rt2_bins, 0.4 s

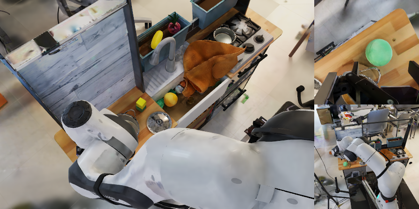R 635 334 100, 0 0 -100, 54 84 0, 86. Camera 345 360 944, 34 -30 -89, -67 -74 0

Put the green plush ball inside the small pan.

0 128 129 107 128 128 128 7
